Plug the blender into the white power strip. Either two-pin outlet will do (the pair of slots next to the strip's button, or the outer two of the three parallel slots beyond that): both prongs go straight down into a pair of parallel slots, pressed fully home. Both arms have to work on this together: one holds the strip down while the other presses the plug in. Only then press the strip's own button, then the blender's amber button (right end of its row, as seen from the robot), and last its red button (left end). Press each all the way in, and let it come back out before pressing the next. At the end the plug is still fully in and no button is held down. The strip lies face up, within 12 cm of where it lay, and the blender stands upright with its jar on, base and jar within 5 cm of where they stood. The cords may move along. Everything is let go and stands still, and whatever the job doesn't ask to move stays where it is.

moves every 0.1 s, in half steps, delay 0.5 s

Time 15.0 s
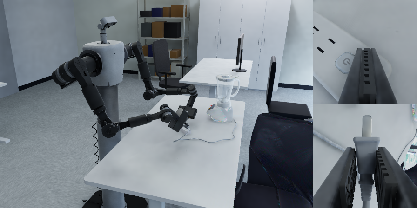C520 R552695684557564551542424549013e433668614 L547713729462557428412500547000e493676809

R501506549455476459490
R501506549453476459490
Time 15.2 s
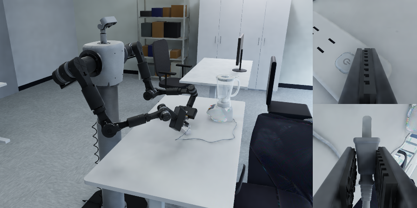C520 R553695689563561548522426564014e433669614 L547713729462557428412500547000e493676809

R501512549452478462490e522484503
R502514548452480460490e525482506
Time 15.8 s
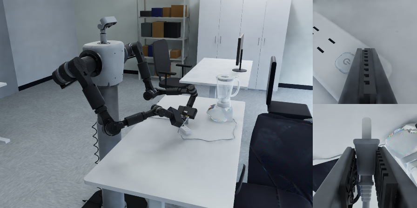C520 R554698704578549539474470592014e434668617 L547713729462557427412500547000e493676809

R501512508e517486494
hold
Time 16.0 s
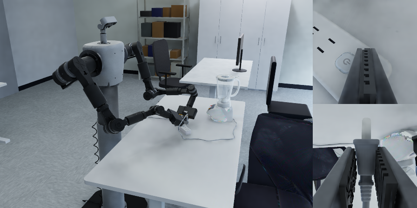C520 R555699708582545536465491593014e436667619 L547713729462557427412500547000e493676809

hold
hold
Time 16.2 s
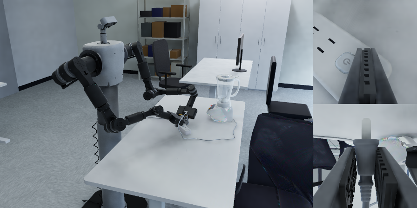C520 R555703713584543535462500592014e436668623 L547713729462557427412500547000e493676809

hold
R498506501
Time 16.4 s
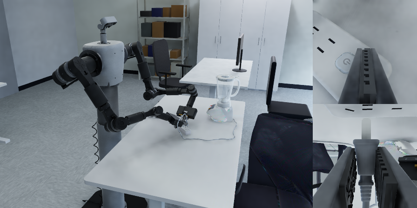C520 R555705714583543535462499593014e436667624 L547713729462557427412500547000e493676809

R498514501499502503490
R498514501
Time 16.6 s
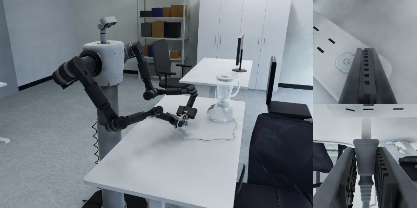C520 R555705714583543535462499593014e437667623 L547713729462557427412500547000e493676809

R499508503499502503490
R498506501e509492497
Re509492495
hold
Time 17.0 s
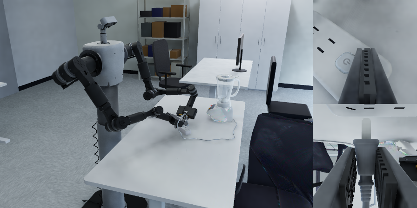C520 R555705714583543534462500593014e437667624 L547713729462557427412500547000e493676809

hold
hold
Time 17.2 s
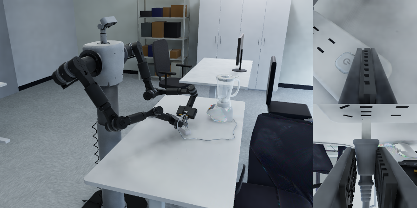C520 R555706714583544534462500593014e437667624 L547713729462557427412500547000e493676809

R499504498
R499508496
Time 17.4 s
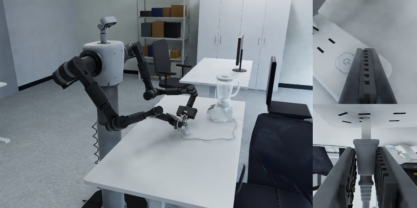C520 R555707715583544533463499593014e438666625 L547713729462557427412500547000e493676809

R499512498
R500512500
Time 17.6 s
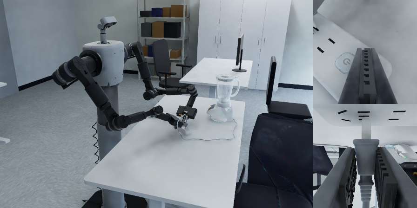C520 R555707714583544533463500593014e438666624 L547713729462557427412500547000e493676809

R500510500
R500510500
R500512500
R497512499
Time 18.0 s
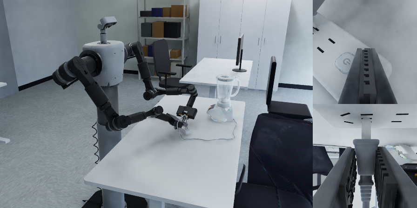C520 R555708714583544533463500593014e438666624 L547713729462557427412500547000e493676809

R497512499
R497512499
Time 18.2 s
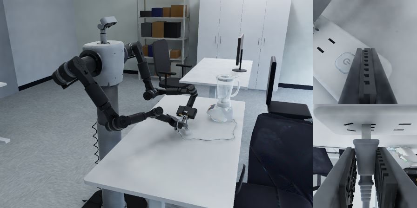C520 R555709714583545533463500593014e438666625 L547713729462557427412500547000e493676809

R497512497
R497514497
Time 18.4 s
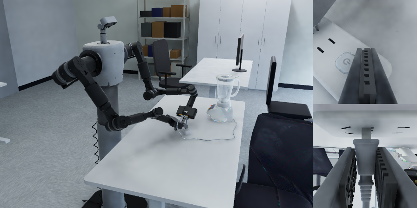C520 R555710714583544533463500593014e437667625 L547713729462557427412500547000e493676809

R497508499
R497504499
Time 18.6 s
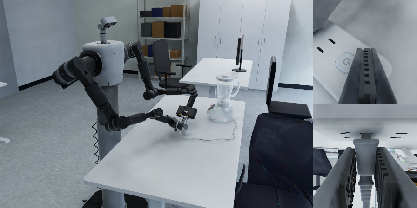C520 R555711714583544534463500593014e437667625 L547713729462557427412500547000e493676809

R499504498
R499504498
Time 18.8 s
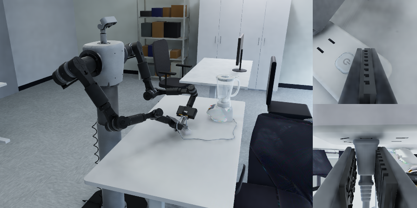C520 R555711714583544534463500593014e437667626 L547713729462557427412500547000e493676809

R499504498
R499504498
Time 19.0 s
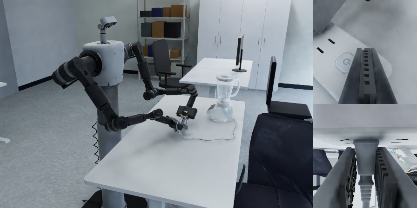C520 R555711714584543534463500593014e437667626 L547713729462557427412500547000e493676809

R497504499
R497504499
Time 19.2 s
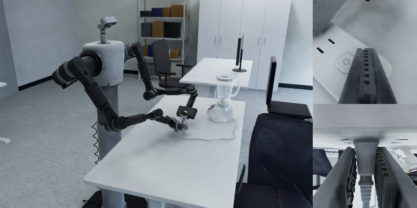C520 R555712714584543534463500593014e436667626 L547713729462557427412500547000e493676809

R499504498
R499504498
R499504498
R499504498
R499504498
R499500498501500502527
R500496500501500502527
R500496500500500500516
hold
R492494496
R485486493
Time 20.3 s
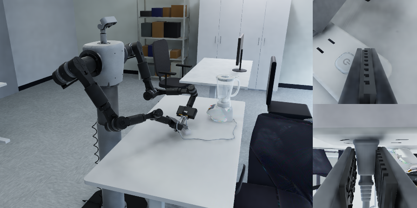C520 R554712714583544534463500593023e437667626 L547713729462557427412500547000e493676809

R465478485 L499496498
R450474480 L501492496
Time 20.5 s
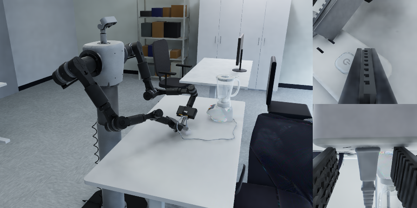C520 R554713714583545533463499593040e437667625 L547713729462557427411500547000e493676809

R444476475 L501486497
R444476475 L502480499e504500511
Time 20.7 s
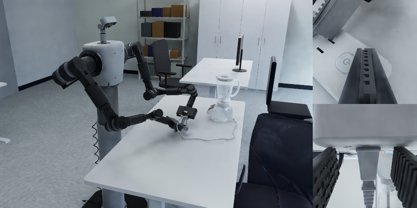C520 R554712713583544533463500593040e436667624 L547713729462557427411500547000e493676809

R455480480 L500484500e504500511
R467486484 L501490504
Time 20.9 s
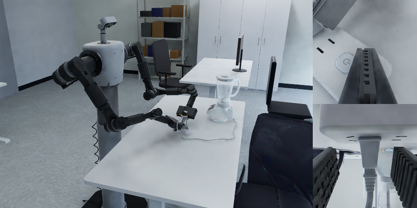C520 R551709712583544533463500593040e435668622 L547713729462557427411500546000e493676809

R482494492 L500494500
R495500498
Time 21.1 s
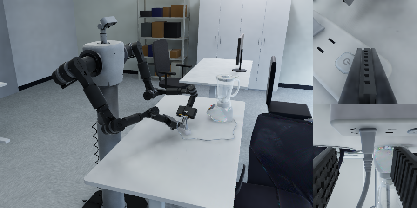C520 R545706710583544533463500593040e432670617 L547713729462557428411499546000e494676809

hold
hold
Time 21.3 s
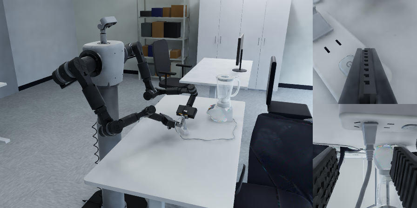C520 R540704708583544533463500593040e429670614 L547711729461558428411499546000e494676810

L500500489
L499502479
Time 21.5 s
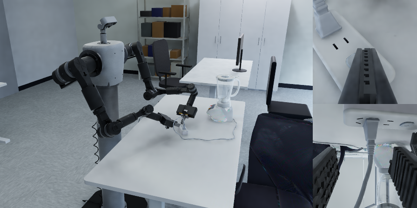C520 R538703707583544533463500593040e428671612 L547711729462558428411499546000e494676810

L498506475
L498510475
